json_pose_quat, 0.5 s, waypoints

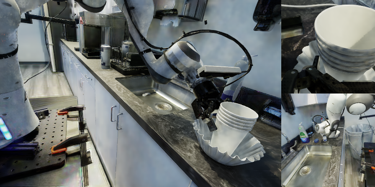R 581 -310 75, -16 -87 -47, -98 18 -1, 87. Camera 194 -481 300, 43 81 -40, 90 -42 11
{"arm": {"position": [0.581, -0.310, 0.075], "rotation": [0.394, 0.546, -0.660, 0.333], "gripper": 0.087}}

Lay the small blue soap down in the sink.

{"arm": {"position": [0.609, -0.234, 0.111], "rotation": [0.354, 0.551, -0.692, 0.303]}}
